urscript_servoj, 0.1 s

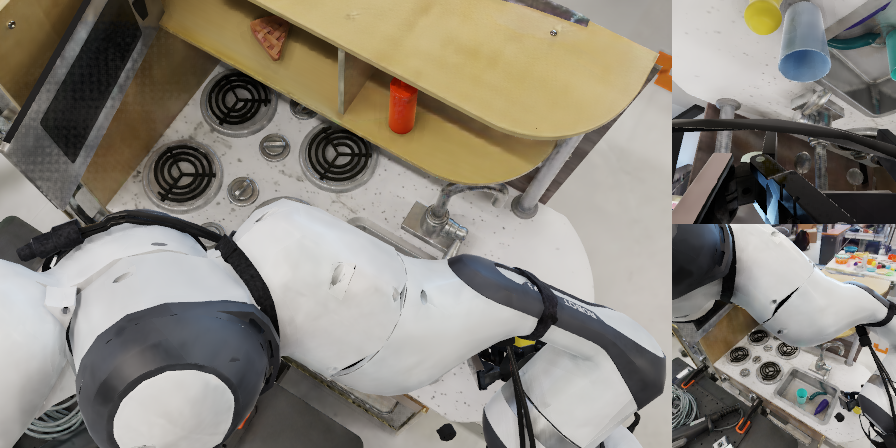R joints -9 69 -45 -89 97 101 -142, 579 -348 145, 48 48 -74, -73 68 -3, 73. Camera 287 -270 1078, 29 19 -94, 56 -83 0
servoj([-0.1555, 1.2014, -0.7890, -1.5452, 1.6848, 1.7698, -2.4817])
rq_move(43)

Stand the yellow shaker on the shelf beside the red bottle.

servoj([-0.2803, 1.3297, -0.7729, -1.3352, 1.6574, 1.7036, -2.4481])
